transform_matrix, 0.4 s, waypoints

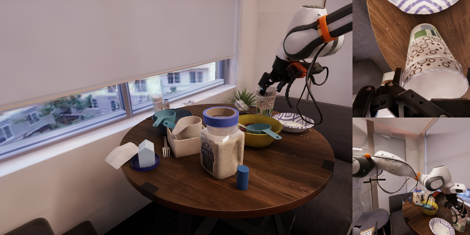R 659 -258 120, 37 -13 -92, 37 93 2, 87. Camera 303 626 393, 68 -63 -38, -70 -71 -7
matrix: -0.853 0.365 0.374 0.659 0.343 0.931 -0.128 -0.258 -0.394 0.019 -0.919 0.120; gripper: 0.087

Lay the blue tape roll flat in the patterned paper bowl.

matrix: -0.852 0.371 0.371 0.635 0.348 0.929 -0.129 -0.227 -0.392 0.019 -0.920 0.156
